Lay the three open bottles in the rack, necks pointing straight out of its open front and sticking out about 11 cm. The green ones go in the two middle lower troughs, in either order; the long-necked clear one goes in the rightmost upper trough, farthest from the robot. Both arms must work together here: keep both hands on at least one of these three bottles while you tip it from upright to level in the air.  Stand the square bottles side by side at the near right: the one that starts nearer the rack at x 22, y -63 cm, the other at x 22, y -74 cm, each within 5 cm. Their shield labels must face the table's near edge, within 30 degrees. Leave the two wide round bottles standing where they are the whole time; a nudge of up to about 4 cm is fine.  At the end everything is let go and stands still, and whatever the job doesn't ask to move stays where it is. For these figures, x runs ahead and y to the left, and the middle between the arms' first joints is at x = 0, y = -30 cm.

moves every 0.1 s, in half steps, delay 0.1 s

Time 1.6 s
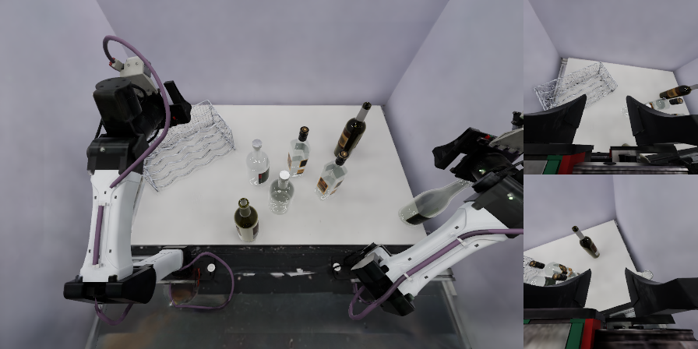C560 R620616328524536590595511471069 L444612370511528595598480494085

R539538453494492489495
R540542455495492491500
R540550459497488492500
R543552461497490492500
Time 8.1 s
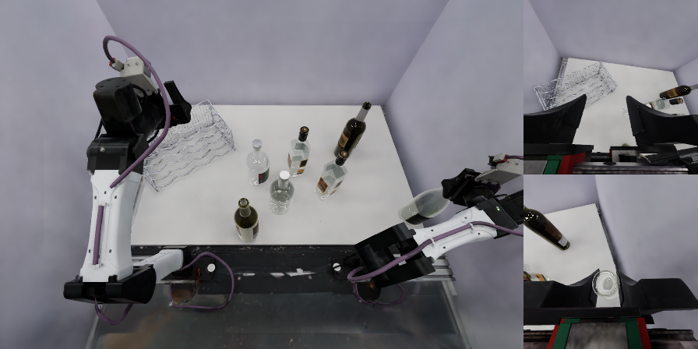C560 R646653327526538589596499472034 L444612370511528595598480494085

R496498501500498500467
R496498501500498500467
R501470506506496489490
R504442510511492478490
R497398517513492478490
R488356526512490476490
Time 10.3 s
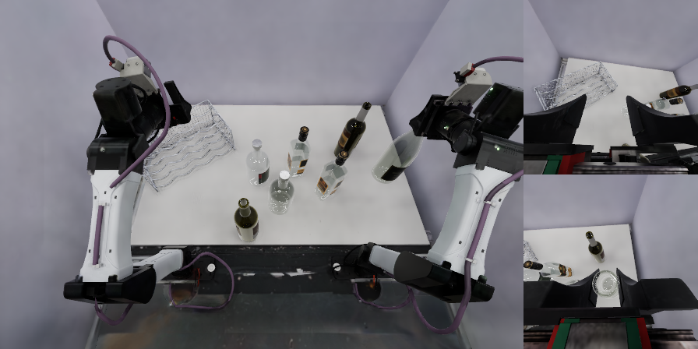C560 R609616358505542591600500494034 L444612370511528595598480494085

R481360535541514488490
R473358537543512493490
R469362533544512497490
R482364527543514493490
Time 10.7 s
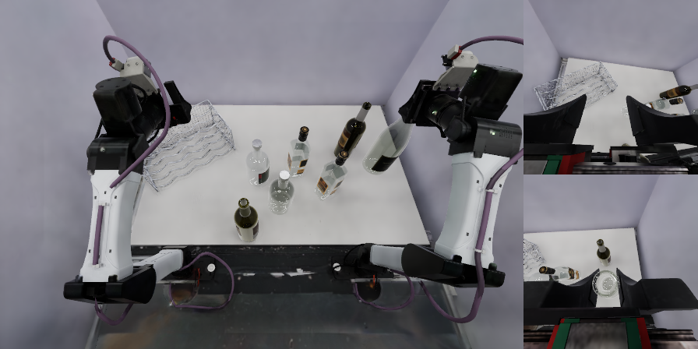C560 R602611364506543590600499494034 L444612370511528595598480494085

R469358535546510497490
R461360536547510501490
R454356540547510501490
R466364532547510501490
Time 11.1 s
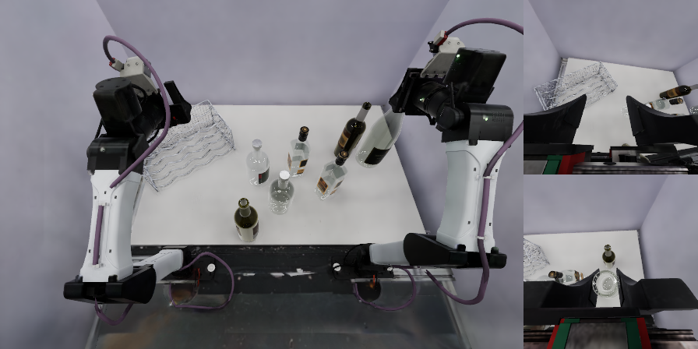C560 R593607370504543590600498497034 L444612370511528595598480494085

R464372532545512505490
R465376534546514507490
R458374541546514507490
R469376535546512507490
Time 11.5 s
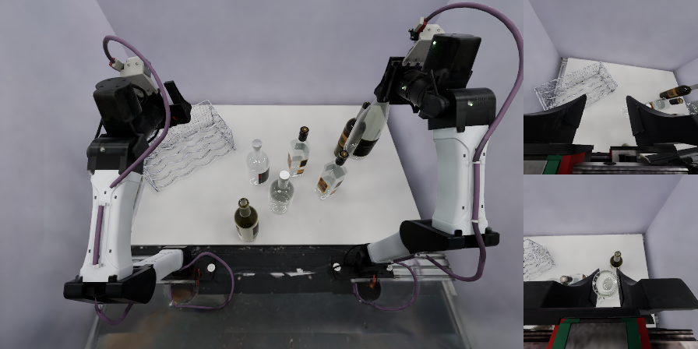C560 R584605375502543590600498498034 L444612370511528595598480494085

R470384541546512511490
R473390545546514511490
R468390552546514509490
R476386542548514509490
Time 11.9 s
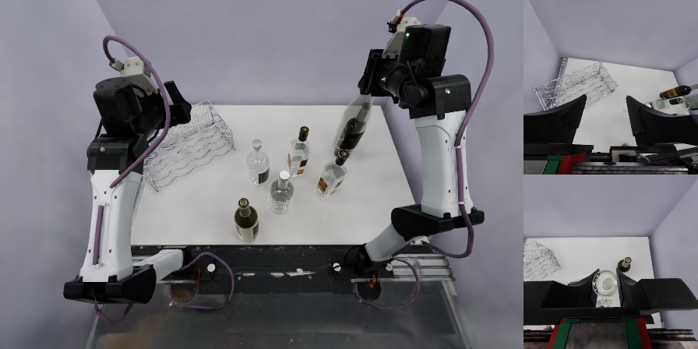C560 R576605382501543590600499500034 L444612370511528595598480494085

R473392549549512513490
R477398550549512513490
R475396563551512512490
R485384557555514514490
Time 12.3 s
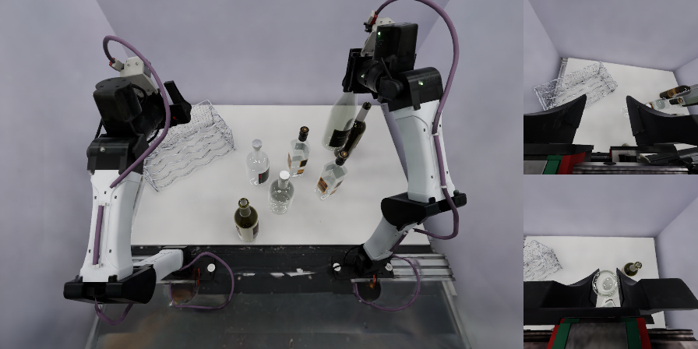C560 R567610389500546589600498502034 L444612370511528595598480494085

R479386562557514513490
R475386559557512515490
R469390563557512515490
R478390556555512516490
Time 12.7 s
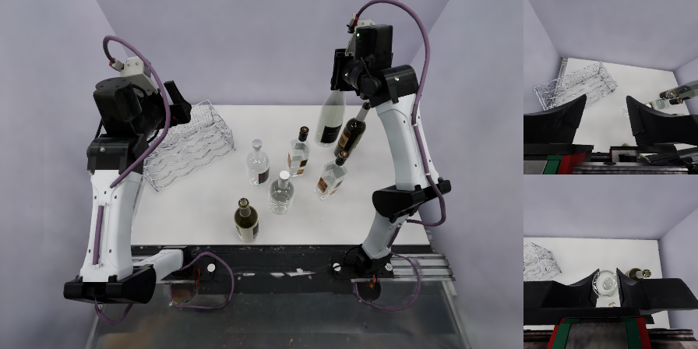C560 R562614397500545589600496502034 L444612370511528595598480494085

R474402557551512516490
R470408551551512518490
R462412553551514518490
R471404545551514518490
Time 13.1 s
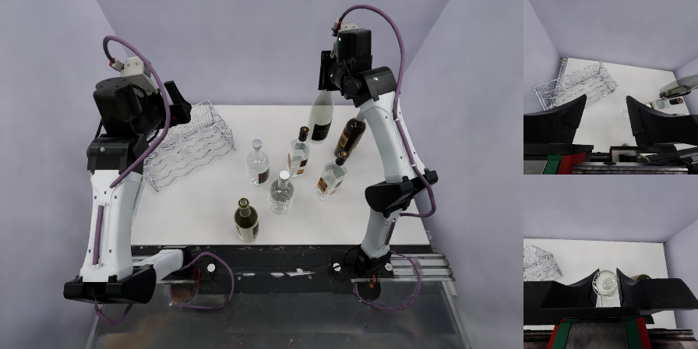C560 R555620403499544590600496503034 L444612370511528595598480494085

R464408544550514521490
R462412542550514521490
R456420541548514521490
R469408537548514521490
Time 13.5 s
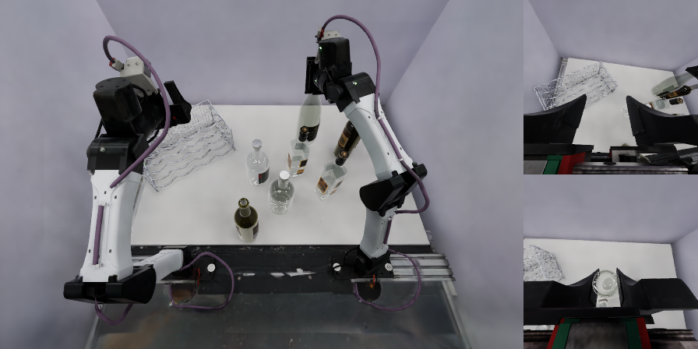C560 R546627407498544590600496504034 L444612370511528595598480494085

R463412534548514521490
R460414530548516523490
R452420530548516523490
R466408530546516523490
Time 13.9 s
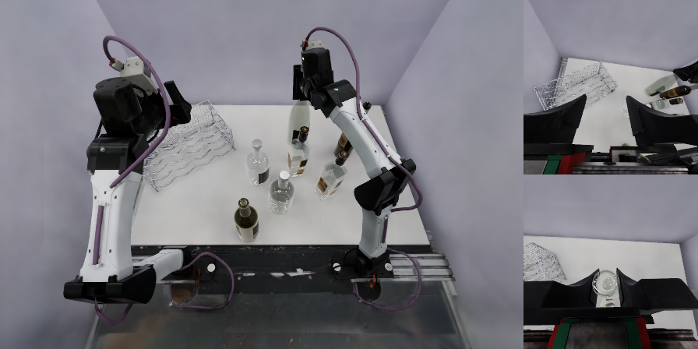C560 R538635409498544590600496505034 L444612370511528595598480494085

R460412528546516525490
R458414527544516525490
R451420524544516525490
R467408525544518525490
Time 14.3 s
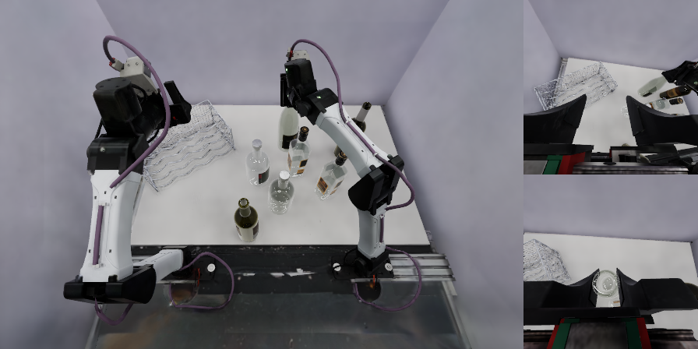C560 R528643410497545589600496506034 L444612370511528595598480494085

R465420524544516525490
R465426522543516528490
R471422523545518527490
R485428523538518522490
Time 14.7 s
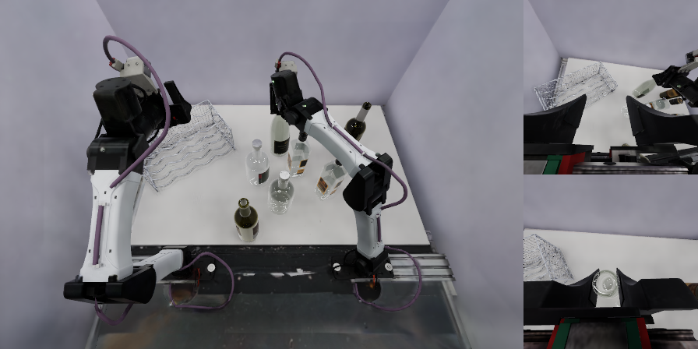C560 R521652409496546589600496506034 L444612370511528595598480494085

R496428525536516521490
R506434525531516517490
R510442523526514514490
R511454517520512511490
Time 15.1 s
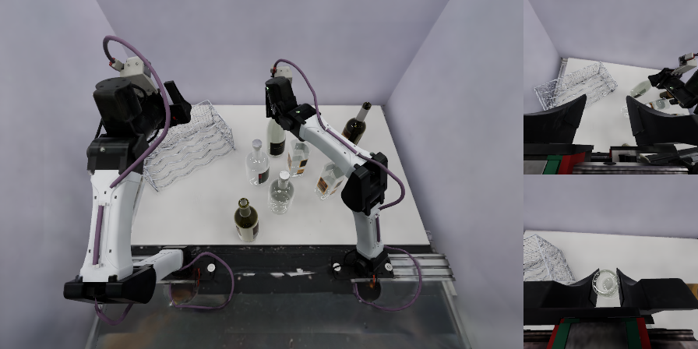C560 R518653410496542591600497505034 L444612370511528595598480494085

R512462512516512510490
R512470510513512508490
R509476509511510506490
R509482509509510505490
R511488506509510505490
R511492506507510503490
R511496506504510501490
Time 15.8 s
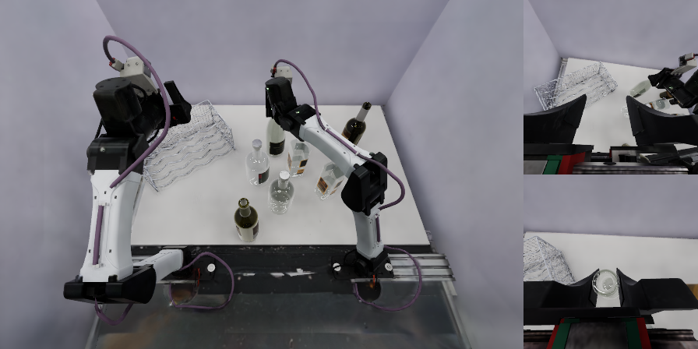C560 R518653410497541591600498505034 L444612370511528595598480494085

R511496504504508501490
R511496504504510501490
R511496504504510501490
R511496504504508501490
R513496504504510501490
R513496504504510501490
R511496504504508501490
R509496505504506501490
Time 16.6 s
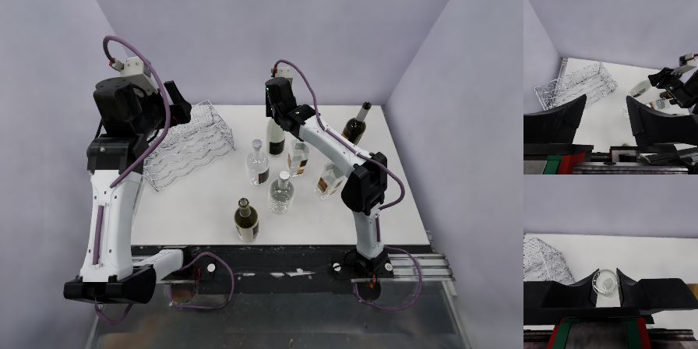C560 R519653410498541591600498503034 L444612370511528595598480494085

R509496503
R506496501
R506498499
R506498497
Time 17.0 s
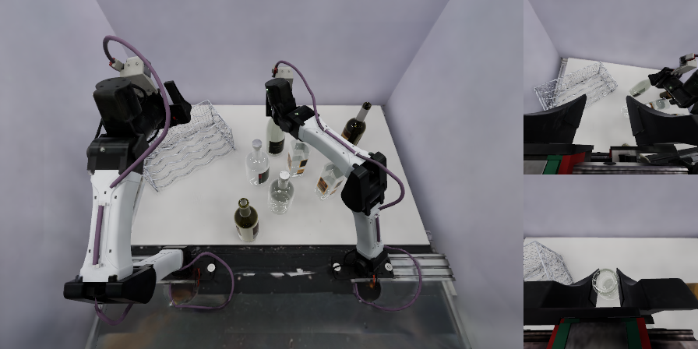C560 R519653411500539592600499501034 L444612370511528595598480494085

R504498497
R504498497
R504498497
R504498497
R504498497
R504498497
R504498497
R504498497
R503498495498500498531
R503498493498500498531
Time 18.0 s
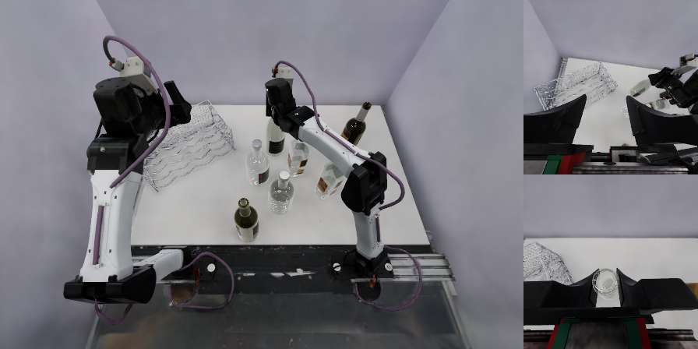C560 R519653411500539592600499501034 L444612370511528595598480494085

R503496493498500498529 L526508514502512502500
R497484496 L553514528505522503500
R492476499507500505500 L551516529507522503500
R492460487507500507500 L567520538509530503500
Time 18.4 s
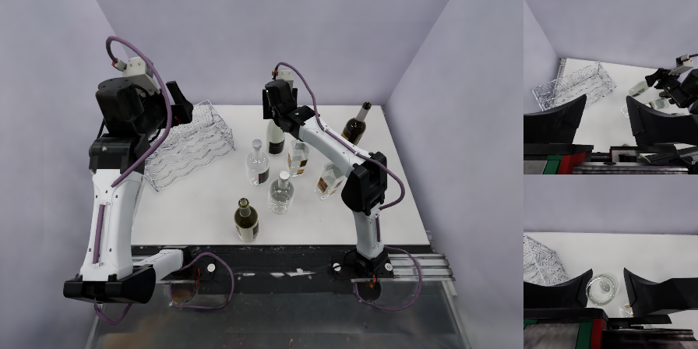C560 R521656410501543590600496501064 L446613371514528595598480491085

R492444473509500507500 L571518542511532504500
R490434463509500507500 L582512546515536504500
R488418451511500508500 L593514548515540504500
R487412445511500508500 L593516548517540503500
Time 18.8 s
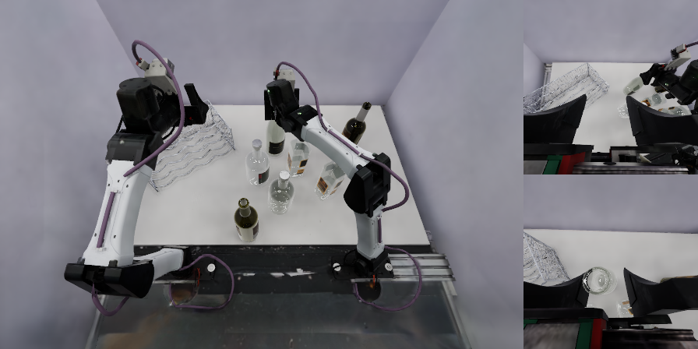C560 R522653407502544590600495501064 L456618376527526593596482477085

R485418442511500508500 L590512545517540505500
R499418441507494507500 L592512542519540505488
R515422443505488505500 L594510542519542505488
R526422445503484504500 L593512540519542503492
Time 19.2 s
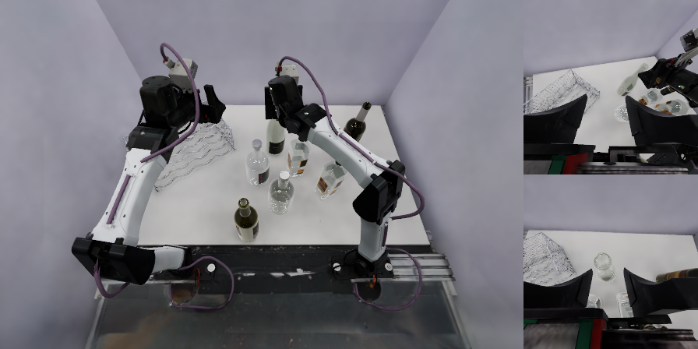C560 R522643398499543590600496503064 L468622383542523588591484461078

R535428442503476504500 L593516538519542503492
R543438441500470502500 L593516536519540503493
R547454440498464500500 L592512534521540503494
R528464457500470500500 L570504523518532501500
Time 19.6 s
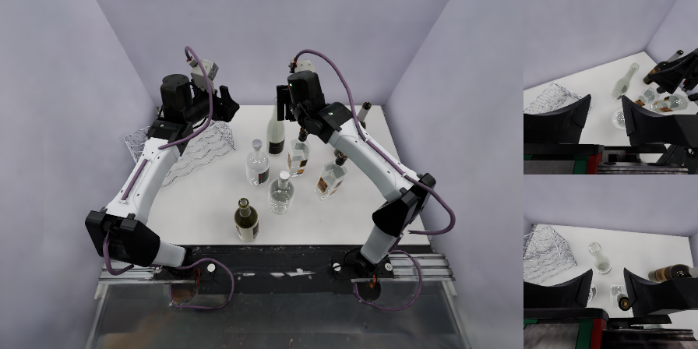C560 R530634388491545589599497512064 L481627390557521580582487445066

R522474458502468500500 L570500523520532501500
R519484453500466500500 L572494523522534501500
R530492445498464498500 L585498527524538500500
R522480458502470502500 L572494521520532499500
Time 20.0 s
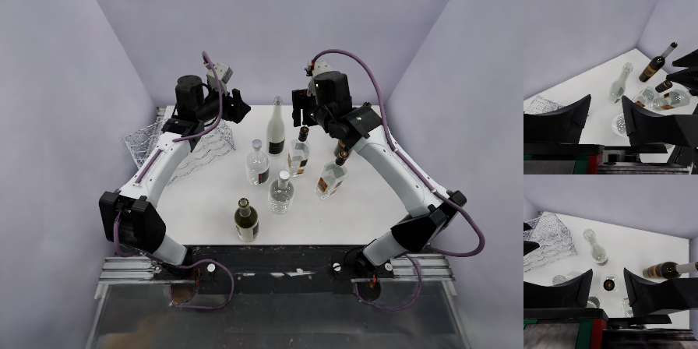C560 R539632380480548585597498524064 L490633394567519572574490434066

R524472456507468503500 L572488521522532499500
R523476452507466503500 L574478519524532498500
R532488444502462502500 L585476525528536498500
R520486460504468501500 L571480517524530498500
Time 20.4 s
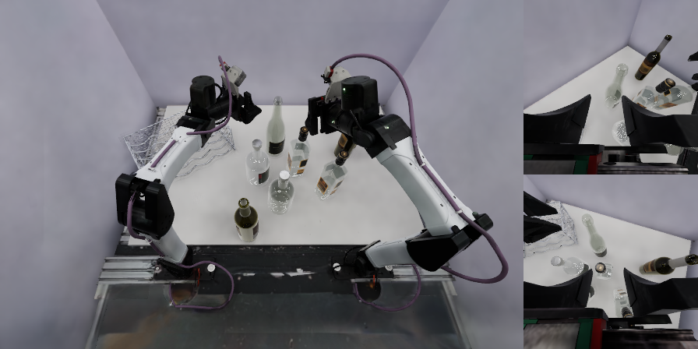C560 R547631371471549582594499534064 L500638398576517563565493424066

R518484457506466501500 L561490513520526499500
R519490453504464501500 L552490512518522497500
R530500445502462500500 L555486516520520497500
R520494458504468499500 L549482513518516497500
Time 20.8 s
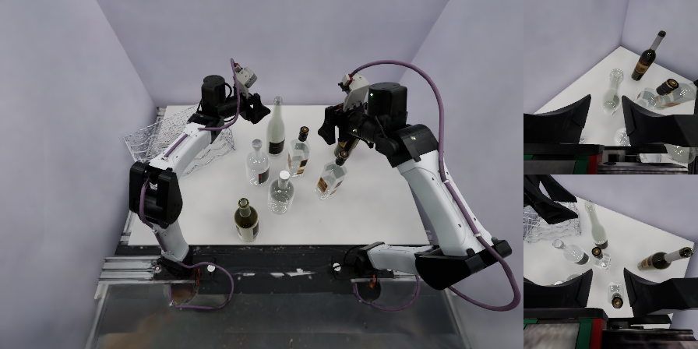C560 R557630361461551577589500545064 L508641402582514555556496417066

R517494455506466501500 L533482505514512498500
R515500451506462501500 L520472499514510498500
R530510445504460501500 L512466498514508496500
R520502456504466501500 L512466500514506496500
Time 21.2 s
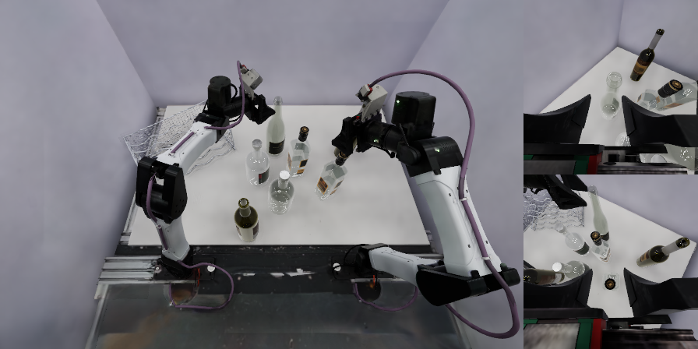C560 R565631353454551572585501553064 L512643403584513553553498415066

R512506460506462501500 L510468500512506496500
R507516465506462501500 L508474501510504498500
R513524468504464501500 L508484499506504499500
R512522470506468501500 L506498499
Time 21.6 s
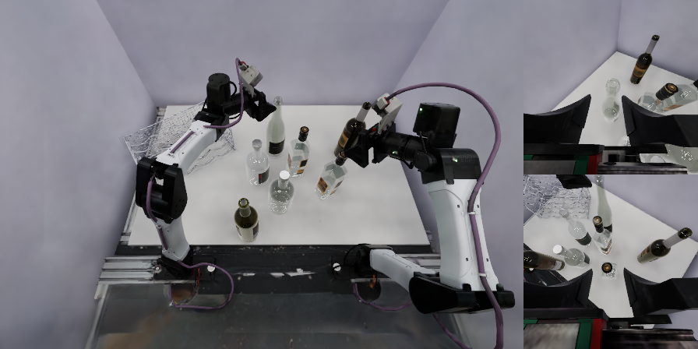C560 R570633347447551568580501561064 L512638403585509552552501415066

R499510478508468501500 L504508497
R492510487508472501500 L502510500
R487512496509474503500 L500506500
R490514502509480503500 L500504500
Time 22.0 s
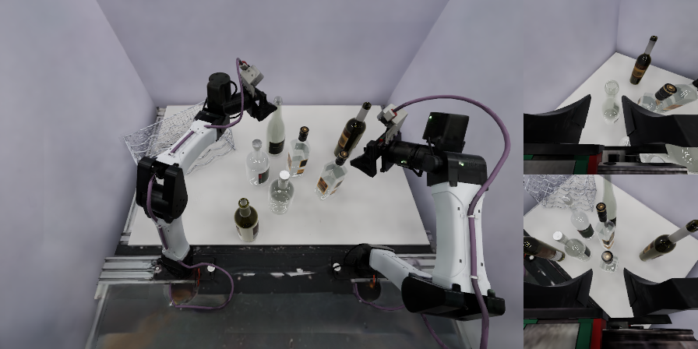C560 R573637342441551563573501568064 L513638403586509551551502414066

R491514505507482503500 L500504500
R493508507509484503500 L500504500
R493506509509484503500 L498504500
R493508509509486503500 L498504500
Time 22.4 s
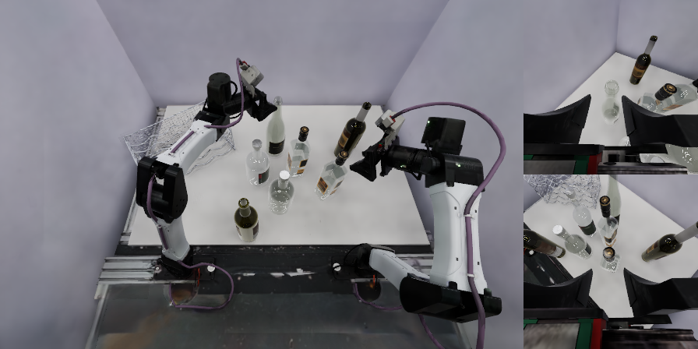C560 R574640341439551561571501570064 L513638403586509551551502414066

R491504509507486503500 L498504500
R491498509507488503500 L498504500
R492492511509490503500
R492492511507490503500 L498504500
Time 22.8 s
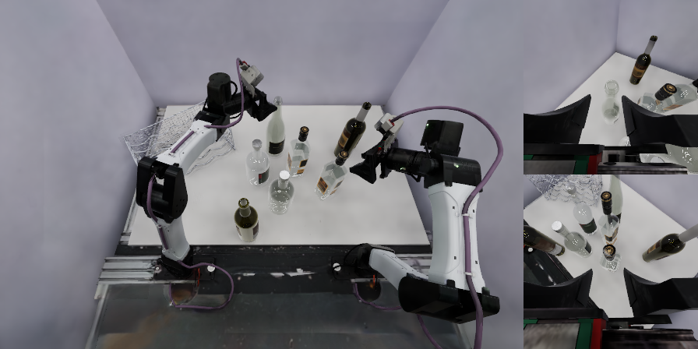C560 R574642340438551560570500572064 L513638403586509551551502414066

R490492512507492503500
R490492512507492505500
R492492513505492503500
R494494513505494503500
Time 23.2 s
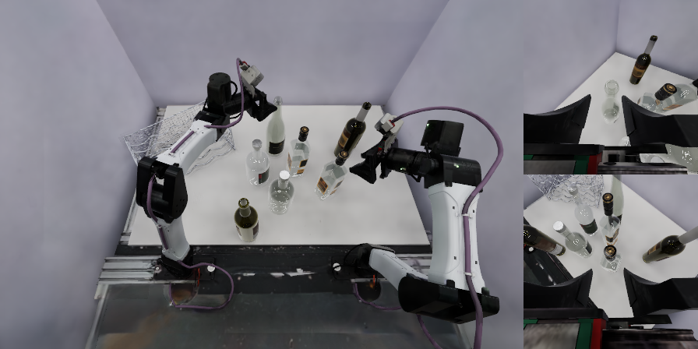C560 R573641340436549559568500573064 L513638403586509551551502414066

R498496512
R499494508
R499494504
R500496502
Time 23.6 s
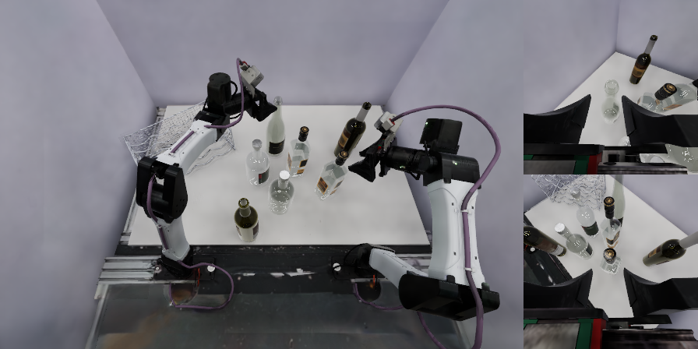C560 R573641342434548559567500574064 L513639403586509551551501414066

hold
hold
hold
R486516514 L517518503
R472534531 L533536505
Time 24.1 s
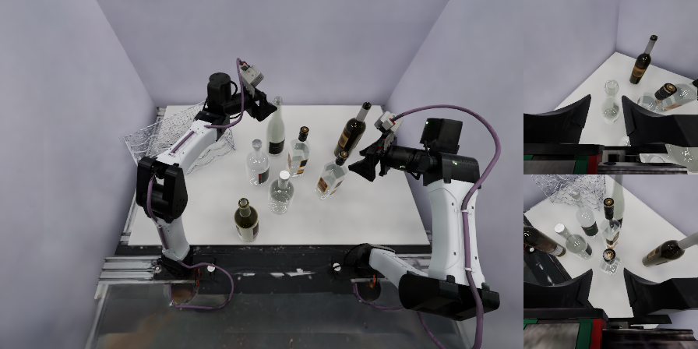C560 R573641342434547559567499575064 L513639403586509551551501414066

R476536530 L533534505
R479542532498506498500 L540542510
R487536536500510498500 L535538515504500499500
R485540537500510498500 L531534517
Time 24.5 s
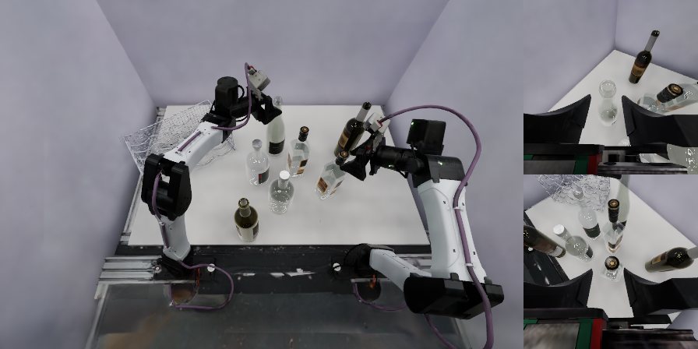C560 R567646346432547557564499577064 L518645403586511550550501414066

R487536530498510498500 L527526516
R494530529498512498500 L524516512506500497500
R496526527498512498500 L522506513508500497500
R498528525498510498500 L520500513508500497500
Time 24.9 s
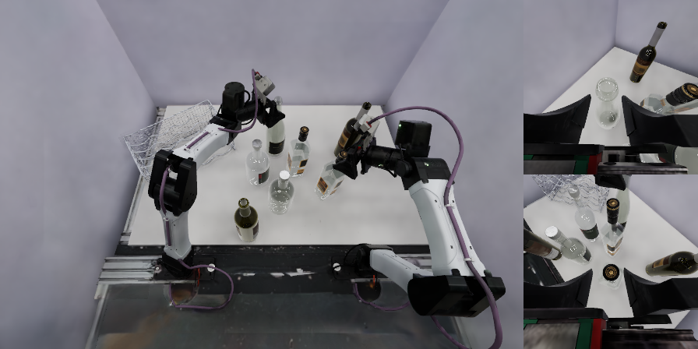C560 R564649349432546557564498577064 L521651405586512550550500414066

R497528521496510499500 L520496511508498497500
R497526519496510499500 L520492511508500497500
R500522514496508499500 L516480510509500495500
R500522514496508499500 L516476512511500494500
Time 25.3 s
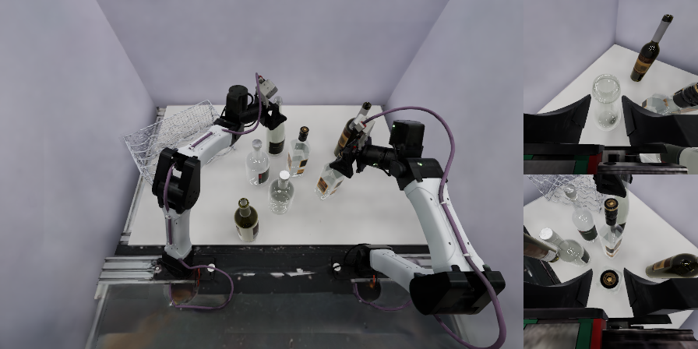C560 R562651351433546558564497577064 L524655406586514550550499414066

R500524514496508499500 L516478512511500494500
R502526512494508499500 L516478512511500494500
R504524510494508499500 L515476508509500495500
R505518507494508499500 L511474506509500495500
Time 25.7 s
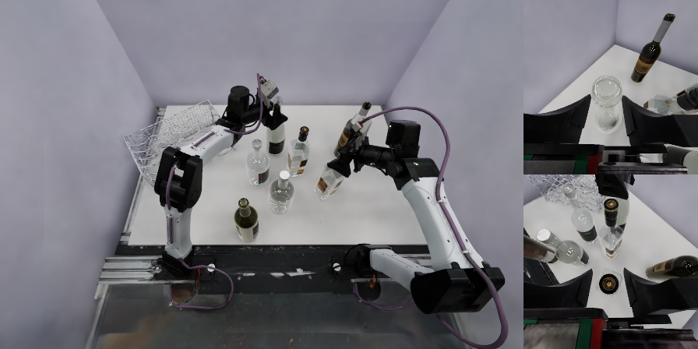C560 R562652352433546558564497577064 L524656407586513550550500414066

R507516505496508499500 L509470505509500495500
R507516505494508499500 L509470505509500495500
R507516505494508499500 L509470505509500495500
R505514503496508499500 L507472505509500495500
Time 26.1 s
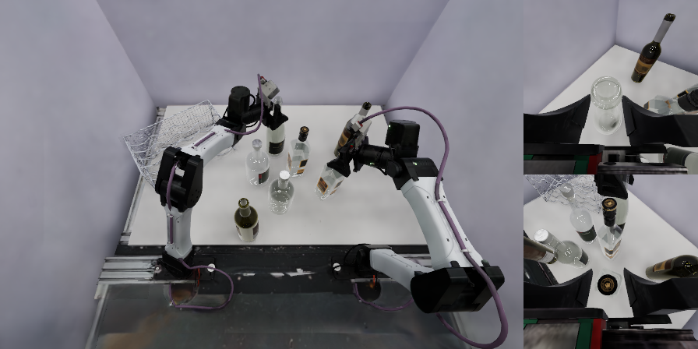C560 R562653353434547558565498576064 L525655407586512550551501414066

R502512502496506499500 L505482503506500497500
R502506500 L502494502
hold
R502496500 L500506500
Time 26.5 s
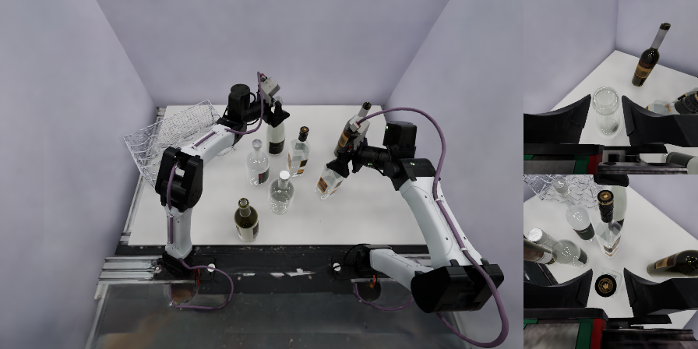C560 R562655353435548559567499574064 L526652408586509551551503414066

R500496500 L500506500
R500496500 L500506500
R500496500 L500504498
R500496500
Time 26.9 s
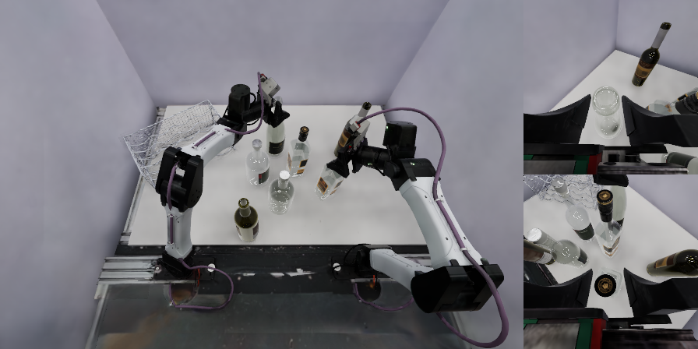C560 R562655353436549559567499574064 L526652408586509551551503414066

R498496500
R498496498
R498496500
R500496500502498500460 L500502498498500500460
R500496500502498500460 L500502498498500500460
R500496500502498500460 L500502498498500500460
R498496500502498500473 L498502500500500500466
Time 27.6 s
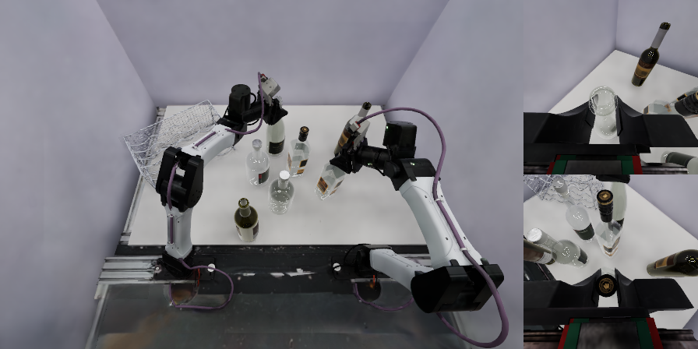C560 R562655353435549559567499574027 L526652408586509550550503414036

R498496500502498500474 L498502500500500500466
R498496500502498500474 L498502500498500500466
R495466507514496502490 L498476500
R492434515527494504490 L498452500
R498396514527500504490 L498428498
